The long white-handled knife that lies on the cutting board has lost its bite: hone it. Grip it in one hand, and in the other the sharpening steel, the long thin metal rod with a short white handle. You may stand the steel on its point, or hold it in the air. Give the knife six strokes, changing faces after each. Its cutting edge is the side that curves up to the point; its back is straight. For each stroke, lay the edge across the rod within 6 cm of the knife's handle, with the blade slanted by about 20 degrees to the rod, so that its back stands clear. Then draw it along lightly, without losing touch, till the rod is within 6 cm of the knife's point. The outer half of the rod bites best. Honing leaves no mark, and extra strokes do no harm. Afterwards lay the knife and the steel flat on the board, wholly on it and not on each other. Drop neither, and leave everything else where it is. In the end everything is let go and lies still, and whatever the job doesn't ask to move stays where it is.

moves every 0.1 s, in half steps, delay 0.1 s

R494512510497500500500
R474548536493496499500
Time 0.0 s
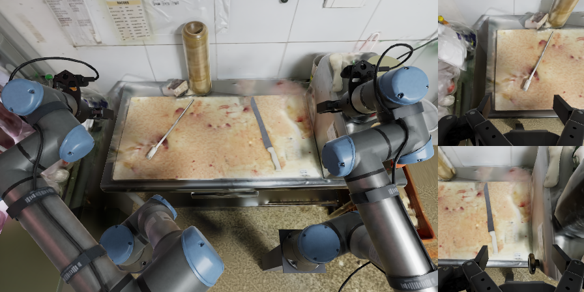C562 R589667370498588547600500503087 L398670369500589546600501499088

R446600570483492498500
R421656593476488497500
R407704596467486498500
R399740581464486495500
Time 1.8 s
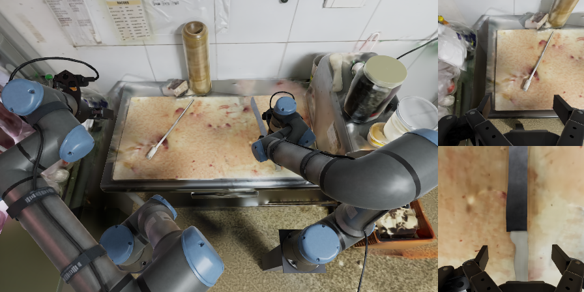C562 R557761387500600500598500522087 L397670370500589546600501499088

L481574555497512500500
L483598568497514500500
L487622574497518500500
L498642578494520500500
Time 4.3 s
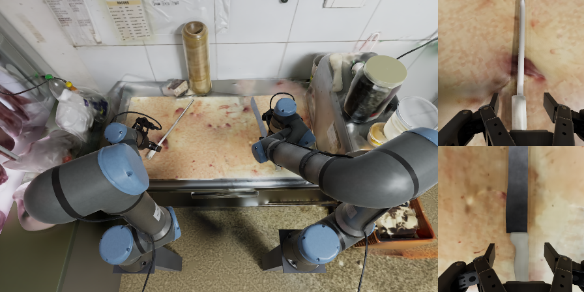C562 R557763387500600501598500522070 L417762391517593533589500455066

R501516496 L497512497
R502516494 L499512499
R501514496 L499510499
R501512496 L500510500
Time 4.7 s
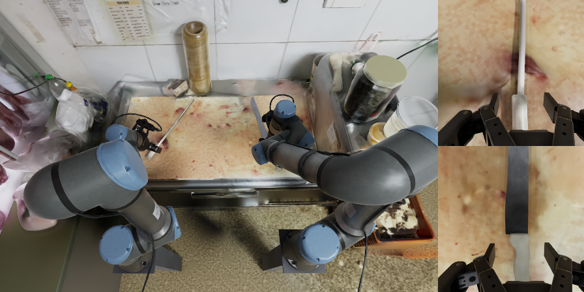C562 R557765386499600501598500522070 L417764391517593533589500455066

R501512496 L500510497
R501510496 L499506499
R501510499 L499506499
R501510499 L500506500
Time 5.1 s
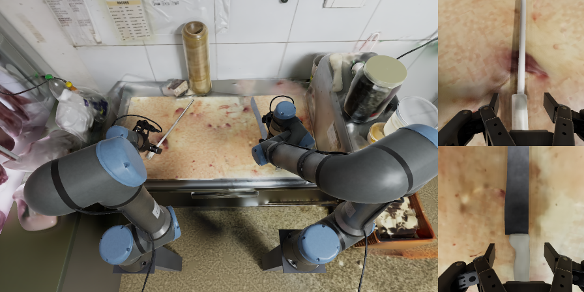C562 R557766386500600501598500522070 L417765391517593533589500455066

R501510499 L500506500
R500508497 L500506500
R500508497 L500506500
R501510496 L500506500
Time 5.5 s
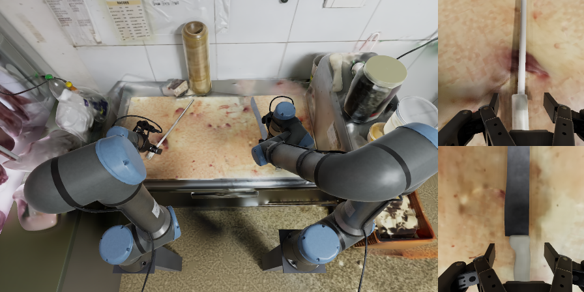C562 R557767386499600501598500522070 L417766391517593533589500455066

R501510496 L500506500
R501510496 L500504500
R501508499 L500506500
R501508499 L500506500
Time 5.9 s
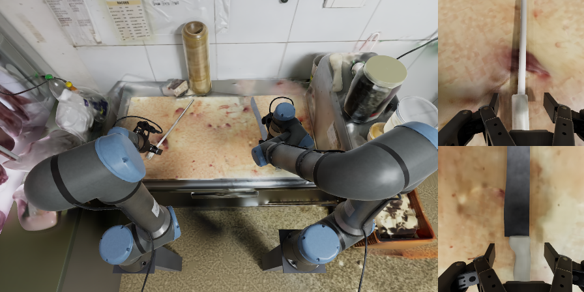C562 R557768386499600501598500522070 L417767391517593533589500455066

R500508497 L500506500
R500508497499500499460 L500504500500500500460
R500508497499500499460 L500504500500500500460
R500506497499500499460 L500504500500500500460
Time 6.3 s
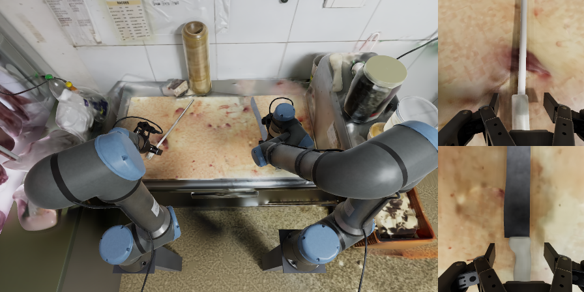C562 R557769386500600500598500522062 L417768391516593533589500455059

R501504499500500500460 L500502500500500500460
R500504500500500500460 L500500500500500500463
R500504500500500500466 L500500500500500500475
R500502497499500499466 L500500500500500500476
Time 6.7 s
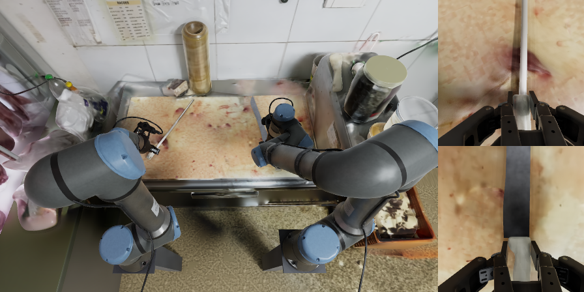C562 R557770386500600501598500522034 L417768391516593533589500455025

R501502496499500499466 L500500500500500500476
R501502496
R501502499
R501502499
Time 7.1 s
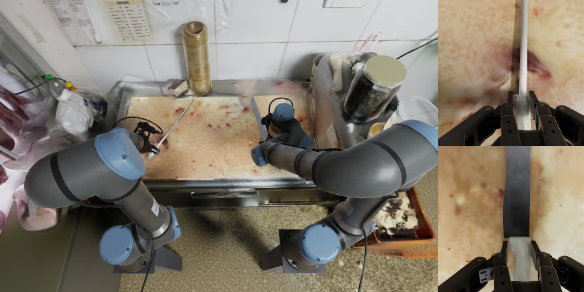C562 R557770386500600500598500522034 L417768391516593533589500455025

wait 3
R497494503503500500490 L502492507505508510490
R493486507507498501490 L504484514508516518490
R488470516516498500490 L507472522514524529490
R487462521521498500490 L507466525515524532490
R483454525530500500490 L510460528518526534490
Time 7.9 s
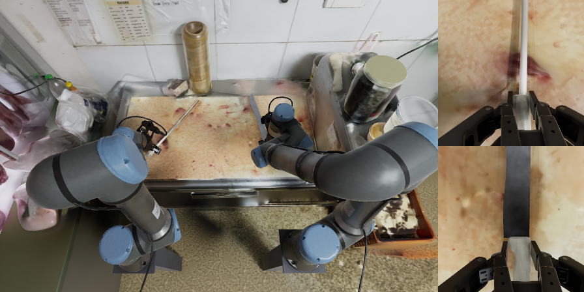C562 R556767388500600506597499522034 L418766393509593537584513447025

R482452529533500499490 L510460528518526534490
R479448532537500501490 L509456529520528534490
R478446534538500502490 L509454529520526534490
R478442534541500502490 L512452529522526533490
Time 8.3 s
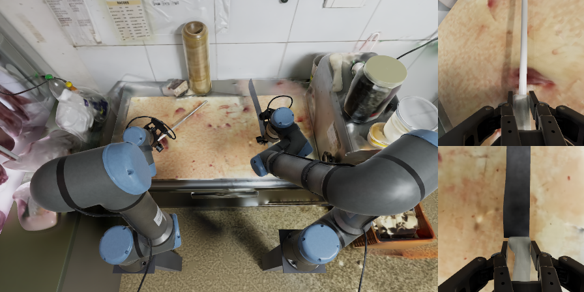C562 R552758393500596526597494522034 L419759398496588547569536437025

R477440535543500500490 L514448529525526533490
R475436537543500500490 L514446529526526531490
R474436538543500500490 L514444529526524531490
R473430543545500500490 L515440532527524530490
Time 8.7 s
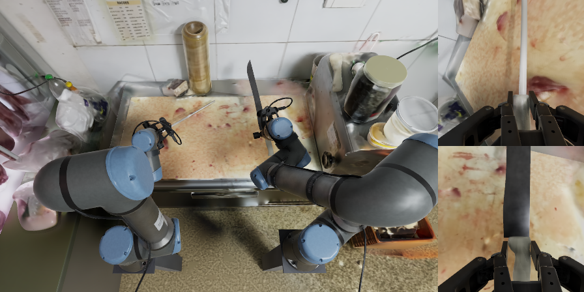C562 R548747400499586550597489520034 L422750403488579561549558435025

R472428544545500500490 L516436533529524528490
R469424547545500500490 L517430532531524525490
R468424549545500500490 L520428531532522521490
R468422552547500499490 L520422531535522518490
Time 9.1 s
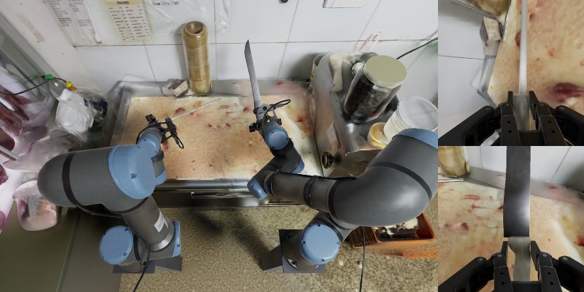C562 R543734408499569573597484516034 L424738409486564576528576441025

R468420552547502499490 L522420533536522516490
R465414555547502499490 L522412530538520515490
R461410556547502501490 L522410530539518510490
R460408561547502501490 L523400531541518505490
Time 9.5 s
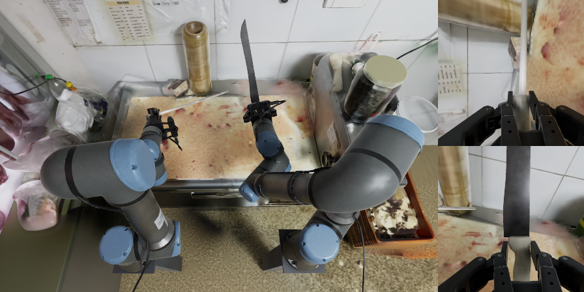C562 R537719418500544590598480510034 L428723414492544590513590458025

R458408562545504500490 L523398531543518500490
R460406563544504499490 L524394530544516496490
R458408562543504500490 L524396527544514493490
R459406565543504500490 L524392527543514487490
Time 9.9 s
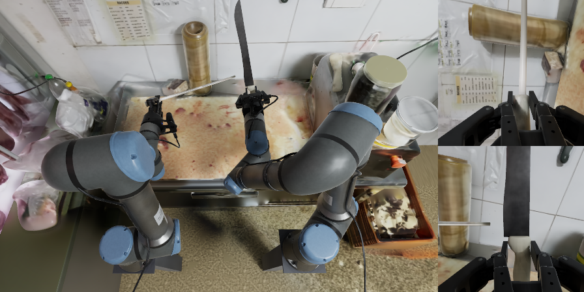C562 R529702429502517598598479502034 L433705420501518598510598482025

R459406568540504500490 L524388524543514485490
R467420556533504499490 L520404520532512485490
R476440543524504500490 L516426515521508492490
R487470521513502501490 L507462507508502497490
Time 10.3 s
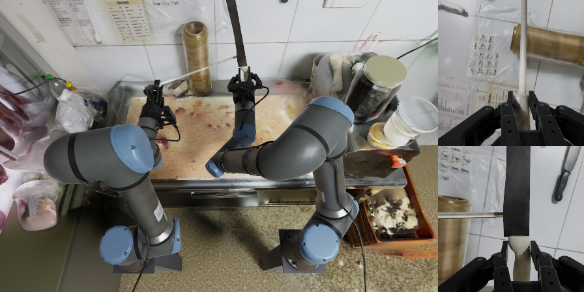C562 R522686440504494600598479495034 L437687424510495599518598503025

R496488510 L503480503
hold
hold
hold
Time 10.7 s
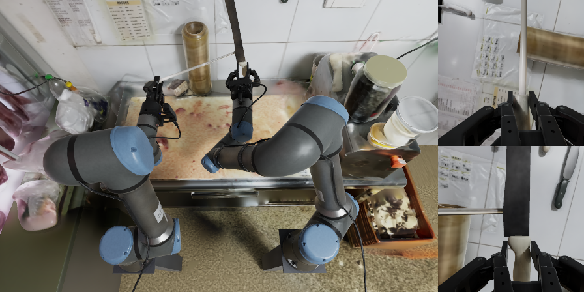C562 R521684442505490599598480493034 L438684424510492599519598506025

R501500499499506499490 L500498500500508500490
R501500499500510497490 L501498499500514503490
R500500500500508497490 L499500499500516500490
R499502501501502496490 L501500499501512499490
R500504500502500491490 L499502499503508487490
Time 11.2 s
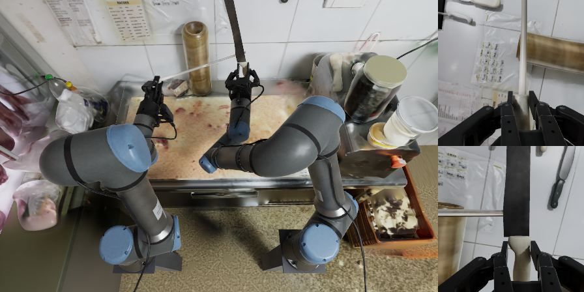C562 R521684442509490599597479489034 L438683424517492598519598505025

R501506501503500484490 L496504499507506480490
R504510501507500474490 L490508499509504468490
R506512502508500470490 L487508499510504461490
R509516502509502465490 L483512498512506457490
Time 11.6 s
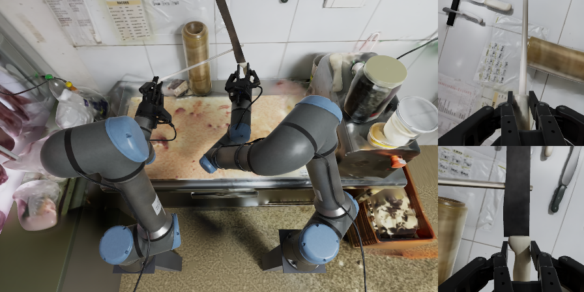C562 R522685442508487599594468488034 L437684424520485597532594508025

R509518502508502464490 L480514498513506455490
R510520504508502464490 L479516497513506455490
R510522504508502464490 L480516496513504455490
R510524504506502463490 L477516496511502454490
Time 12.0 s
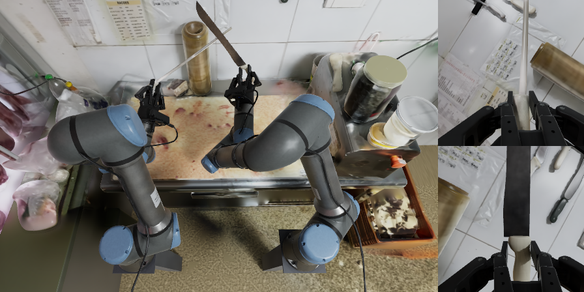C562 R524688442505480598585449485034 L434686423517472594557581514025

R511524502506502463490 L474518496511502454490
R511522502505504464490 L479516497510502455490
R511522502505506464490 L481514497512504457490
R510522504504506466490 L481514497509502460490
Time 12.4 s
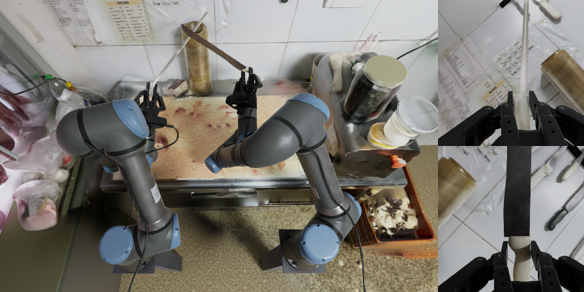C562 R526692443502476597571432482034 L430688422509461592578560518025

R512526505502502470490 L474518496508502464490
R510524504494498476490 L477518496505500473490
R509524502486496480490 L480516496504502480490
R504512501477500487490 L490508499501504490490
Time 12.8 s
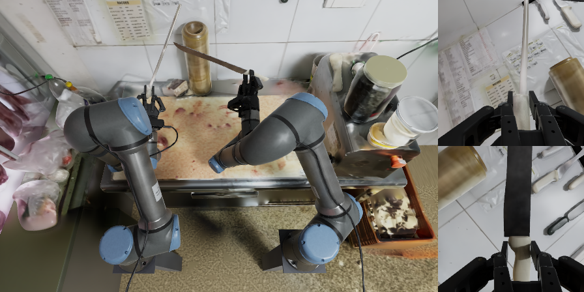C562 R528696443498476597558420482034 L426690422501455589589542520025

R503500500473504495490 L497504500499506499490
R494484498471502509490 L513494503495508514490
R487476497471496517490 L523486504494510524490
R484474497476490530490 L526482504494508537490
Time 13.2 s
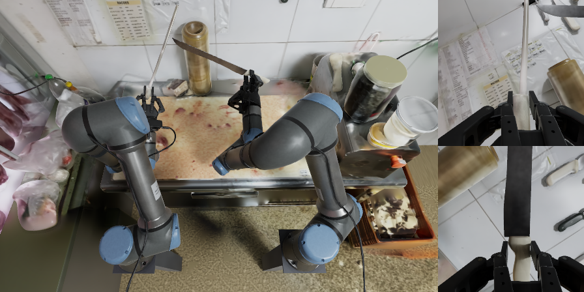C562 R528697444498493600556417495034 L426691422506456590589544516025

R486476495479486535490 L521486503493506542490
R487478497482482538490 L519488503494504546490
R487476497482482538490 L520488504494504546490
R487476497484480536490 L522486506494502546490
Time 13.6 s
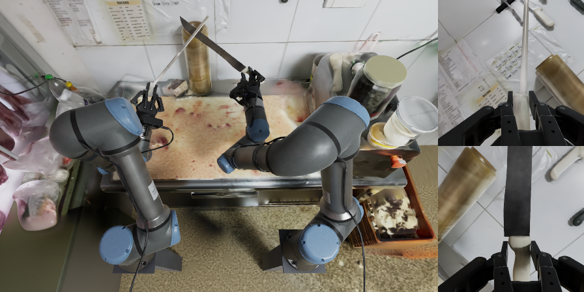C562 R525693443489505599572432511034 L431688422520463591575566510025

R487476497485480538490 L522486506493502547490
R489476498487480536490 L520486504493502547490
R489476498488482538490 L519488503494502546490
R490478496488482538490 L517488502494502546490
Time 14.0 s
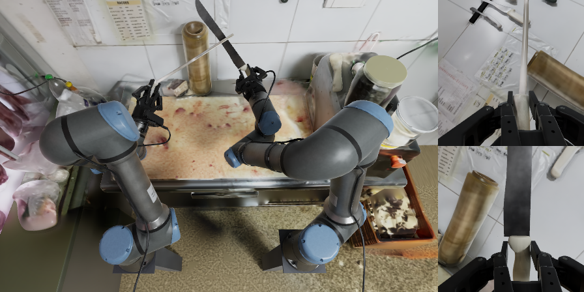C562 R523689442475511596583451527034 L434686424531475592553585506025

R490478496488480538490 L517490502496502547490
R491482498491480532490 L514492502495502541490
R493484499492482527490 L511494502496500534490
R494490500495486517490 L504498501497498521490
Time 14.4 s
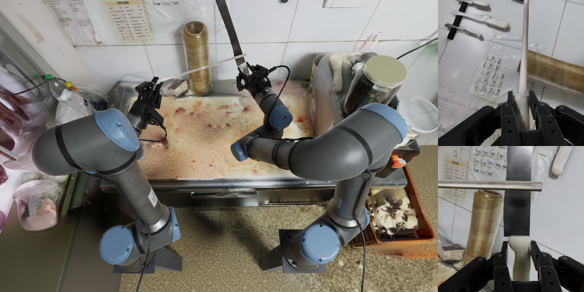C562 R521686442462510592588473540034 L437684424537487592528596503025

R496494499495488512490 L503498500498496514490
R497498500499488504490 L501500501499490504490
R497498500499488501490 L501498501499486501490
R499498501501494499490 L500500500500486497490
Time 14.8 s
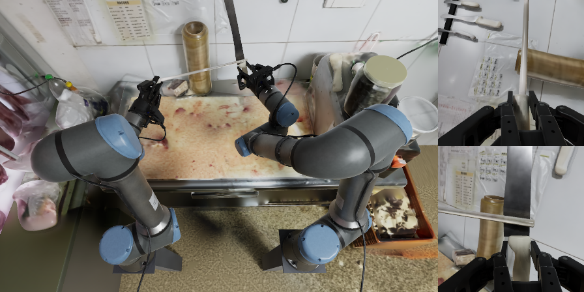C562 R520685442454510588586480547034 L438684424534491593520598502025

R500500500501498496490 L499500499500490494490
R503502500502500489490 L496502499500492484490
R503504500503498481490 L494506500503494476490
R506510500504500471490 L489510498505494464490
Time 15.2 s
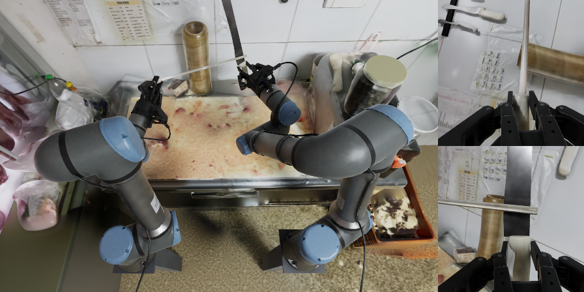C562 R520685442452511587584476549034 L437683424528489595525597504025

R507512501505500467490 L486512498505494459490
R510516501506500463490 L481514497504494453490
R509516502508498464490 L482514500506496454490
R511520502508498464490 L479516497506496454490
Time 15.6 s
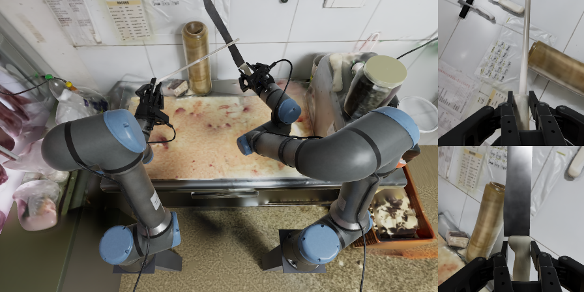C562 R522688442455518588577458548034 L435685423520479596549587509025

R511522502508498464490 L479516497506496454490
R511522502509496465490 L477516496504496453490
R511522502511496464490 L477516496507498453490
R510522501509494465490 L479516497507498456490
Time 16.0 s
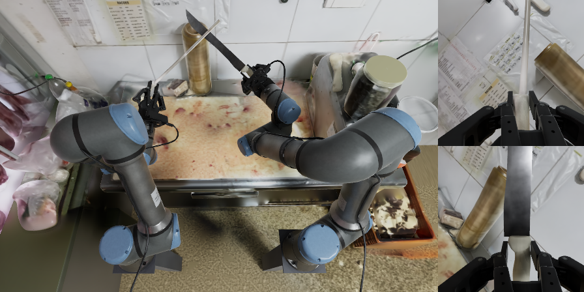C562 R524692443458523588564439546034 L431687423511471595571569513025

R510522501509494465490 L481514497507498456490
R510522501510496471490 L480516498505498461490
R513524503511500472490 L476518494506498466490
R513522503516502482490 L477518496504498477490
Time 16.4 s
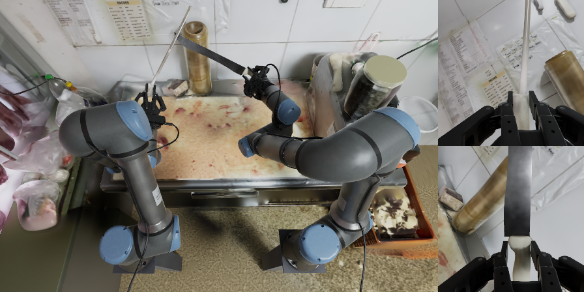C562 R526696443461525588549425544034 L427690422501465594587547516025

R509518502523502489490 L483514495503496481490
R503506500528498501490 L494506500501494493490
R497500500527496508490 L501502501500492500490
R489482498521500521490 L514492505495492517490
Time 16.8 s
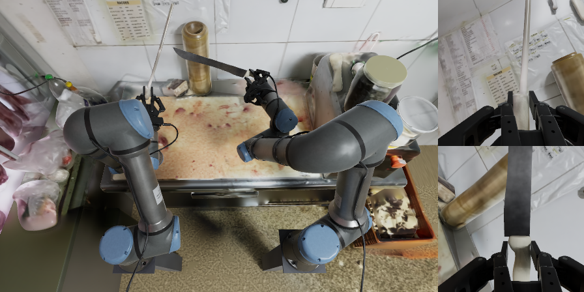C562 R528698443462515591545417532034 L425691421495463593590538520025

R486472498516506530490 L523486507493490529490
R486468498509512538490 L526482504491492540490
R487476499505514539490 L521486503488494543490
R489478498501518541490 L519488503487496545490
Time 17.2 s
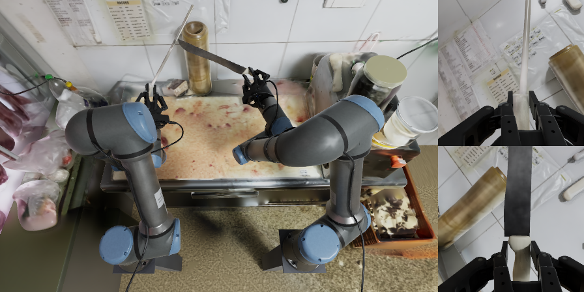C562 R526694443465499594561424522034 L429689422497466594581555522025

R486476498500520543490 L522486506487496545490
R486474498500520543490 L522486506487498545490
R487476499500520540490 L523484504487498545490
R489478498498520538490 L521486503487498545490
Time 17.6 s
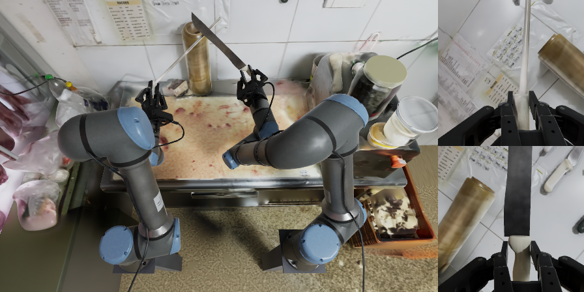C562 R524690443478491597581443513034 L432687423503474597562577518025

R489478498498520538490 L521486503487498545490
R489480498497518540490 L519490503486498543490
R491482498497518537490 L519490503486498543490
R493488499496518531490 L514494502489498536490
